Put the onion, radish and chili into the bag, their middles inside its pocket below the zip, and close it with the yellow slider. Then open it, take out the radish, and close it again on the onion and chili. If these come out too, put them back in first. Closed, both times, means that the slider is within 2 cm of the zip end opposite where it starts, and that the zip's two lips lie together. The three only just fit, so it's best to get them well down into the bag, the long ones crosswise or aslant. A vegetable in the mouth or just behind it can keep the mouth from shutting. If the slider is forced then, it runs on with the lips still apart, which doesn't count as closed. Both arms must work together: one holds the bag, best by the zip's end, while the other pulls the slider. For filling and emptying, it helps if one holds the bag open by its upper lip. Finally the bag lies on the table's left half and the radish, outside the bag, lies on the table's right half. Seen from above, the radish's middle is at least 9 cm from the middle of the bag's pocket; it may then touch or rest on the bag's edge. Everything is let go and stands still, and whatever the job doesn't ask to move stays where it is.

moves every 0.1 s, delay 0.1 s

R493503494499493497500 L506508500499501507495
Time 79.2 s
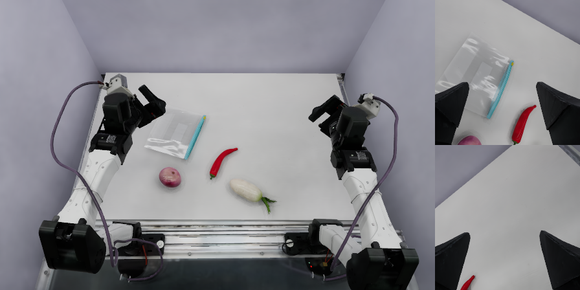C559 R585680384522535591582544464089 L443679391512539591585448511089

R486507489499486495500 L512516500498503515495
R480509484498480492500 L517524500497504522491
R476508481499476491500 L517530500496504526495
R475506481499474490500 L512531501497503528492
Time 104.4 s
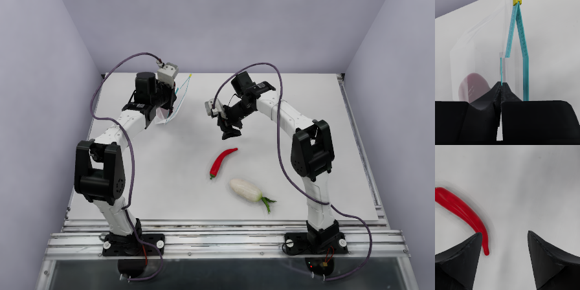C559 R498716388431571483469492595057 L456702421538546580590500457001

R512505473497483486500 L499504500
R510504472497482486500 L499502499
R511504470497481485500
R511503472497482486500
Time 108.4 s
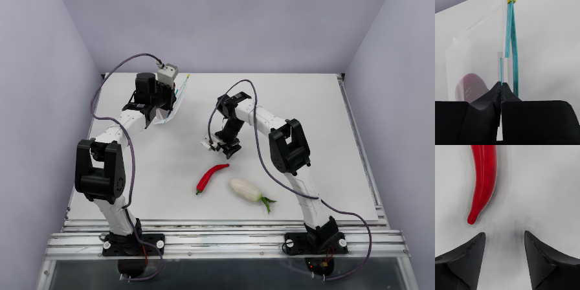C559 R500739377460581457427500568041 L456703421538547580590499457001

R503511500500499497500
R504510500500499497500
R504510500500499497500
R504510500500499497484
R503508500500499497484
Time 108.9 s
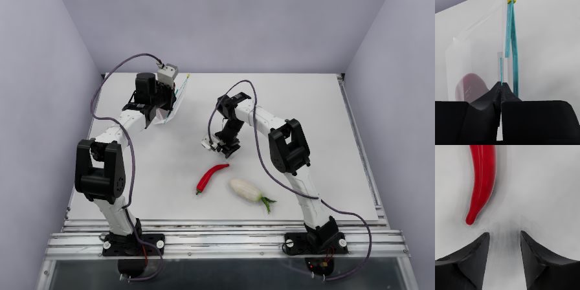C559 R500740377461581457427500568036 L456703421538547580590499457001

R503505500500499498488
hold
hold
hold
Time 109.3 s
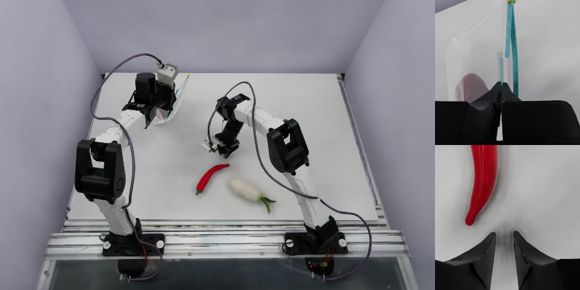C559 R501742377462582457426502568024 L456703421538547580590499457001

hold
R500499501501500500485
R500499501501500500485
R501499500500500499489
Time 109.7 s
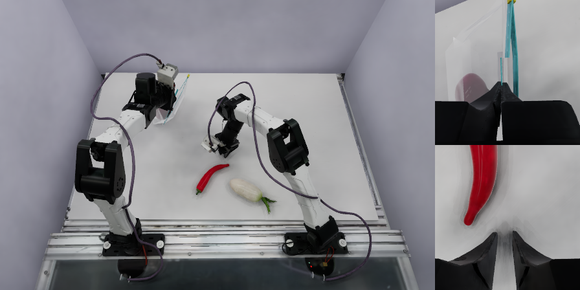C559 R500742378462582457426500567015 L456703421538547580590499457001

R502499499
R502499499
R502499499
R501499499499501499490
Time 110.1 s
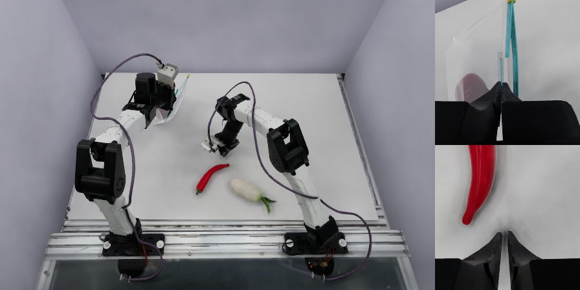C559 R501742378462582457425500567009 L456703421538547580590499457001

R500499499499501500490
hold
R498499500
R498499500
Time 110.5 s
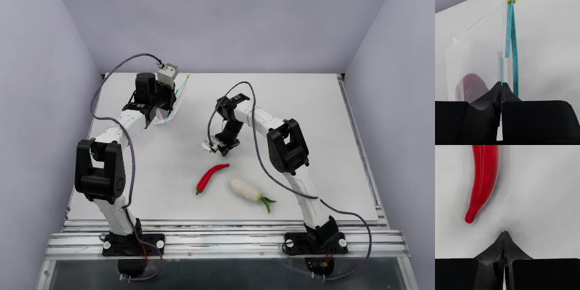C559 R501742378463583457426501567000 L456703421538547580590499457001

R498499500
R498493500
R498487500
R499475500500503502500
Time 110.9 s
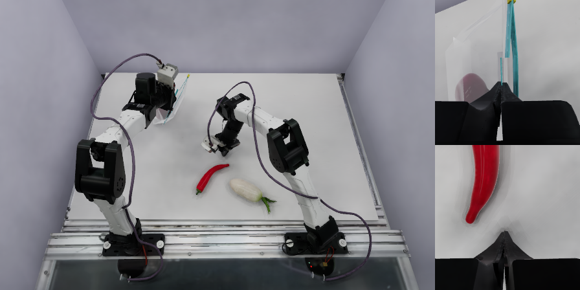C559 R501741377463583457426502567000 L456703421538547580590499457001

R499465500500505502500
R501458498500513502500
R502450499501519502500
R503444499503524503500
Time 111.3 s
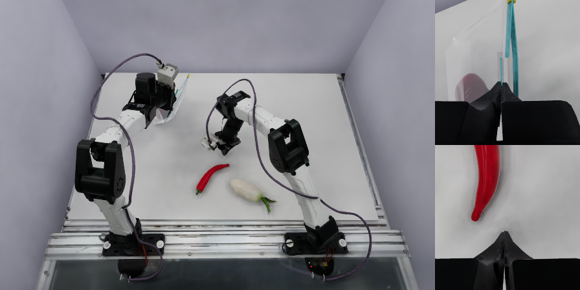C559 R502736377463583458432506573000 L456703421538547580590499457001

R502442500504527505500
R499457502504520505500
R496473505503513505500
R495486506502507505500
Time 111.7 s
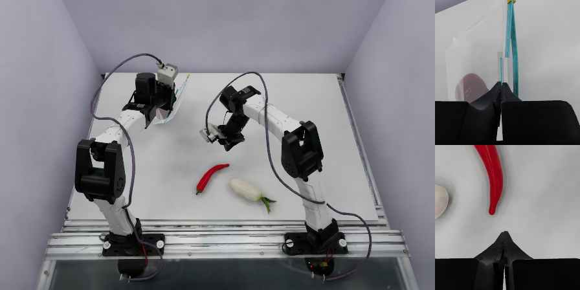C559 R503723375456584468447504585000 L456703421538547580590499457001

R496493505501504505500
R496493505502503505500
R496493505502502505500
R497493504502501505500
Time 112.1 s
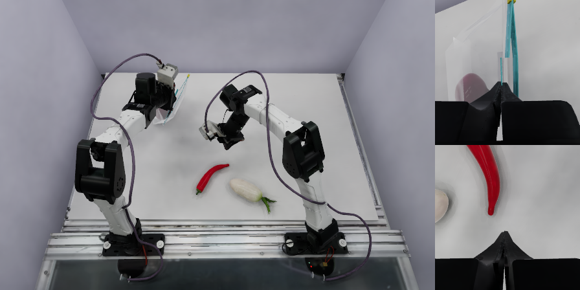C559 R503723375455583469449505586000 L456703421538547580590499457001

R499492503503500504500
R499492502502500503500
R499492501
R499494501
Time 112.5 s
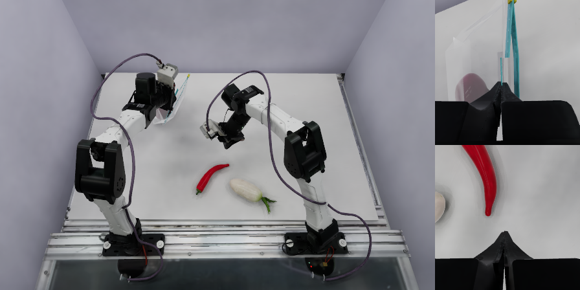C559 R503722376452582470450503587000 L456703421538547580590499457001

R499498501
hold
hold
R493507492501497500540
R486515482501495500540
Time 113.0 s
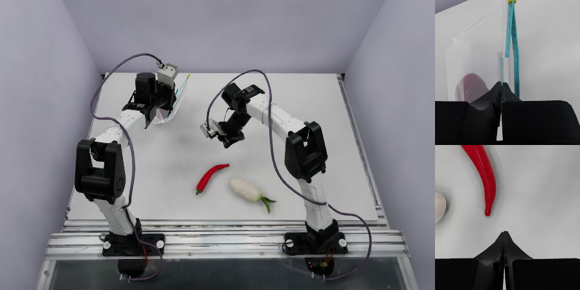C559 R502722376451582470450502587006 L456703421538547580590499457001

R480522474501493499540
R476526468500492499513
R474525471501492500508
R479524477501494500500
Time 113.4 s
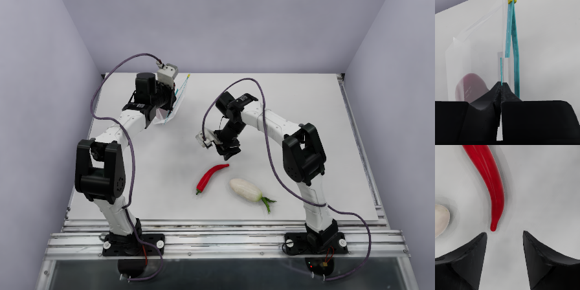C559 R497728367454582466443502582049 L456703421538547580590499457001

R487517487501497500500
R490516491501498500500
R492517492
R494517491
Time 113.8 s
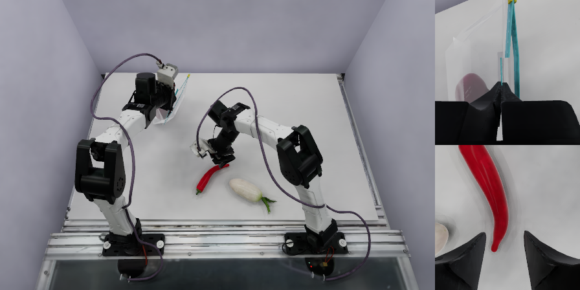C559 R494732365454582465441501581049 L456703421538547580590499457001

R496518492
R497518494
R499519496
R500517495
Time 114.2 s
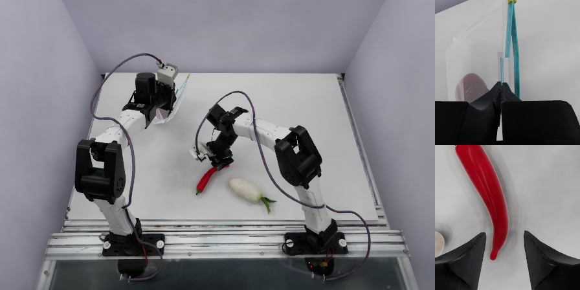C559 R492735364454582466440500580049 L456703421538547580590499457001

R500517495
R500519495
R501521494498499497500
R501522494498499497500
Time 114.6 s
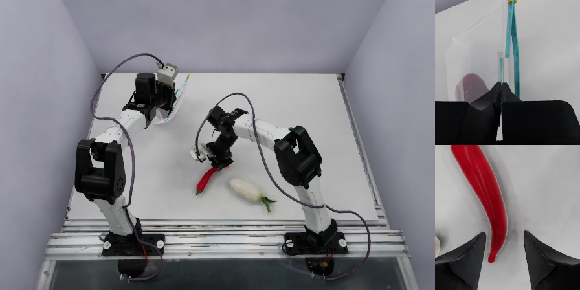C559 R492736364453582467440498580049 L456703421538547580590499457001

R502521493498500497500
R502521493498500496500
R502519493497500496500
R501516494498499496500
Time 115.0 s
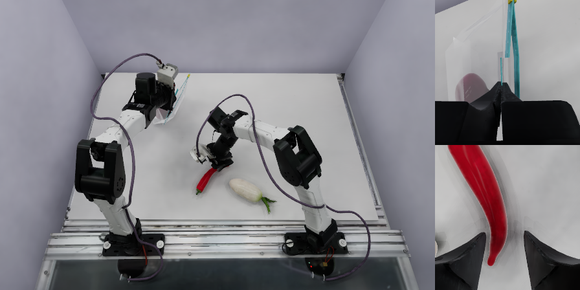C559 R492737364453582467440498580049 L456703421538547580590499457001

R501516494498499496500
R501516494498499496500
R501515494498500496500
R502514496498500497500
R503509498
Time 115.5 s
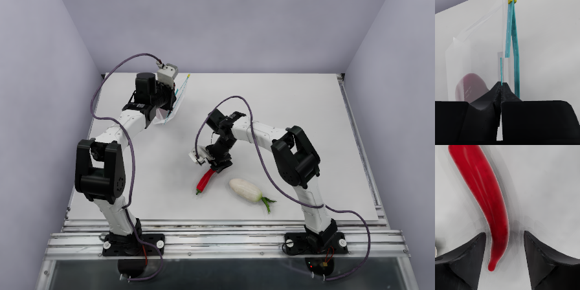C559 R491740362454582465439500580049 L456703421538547580590499457001

R504504500
R503501501
R502500502
R502499502
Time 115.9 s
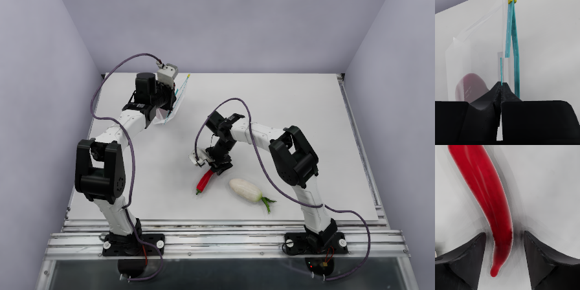C559 R492741362455582465440501580049 L456703421538547580590499457001

R501499502
R501499502
R501499501
R501499501
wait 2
R501499501500500499491
R501499501500500499491
R501499500500500499493
R501499499
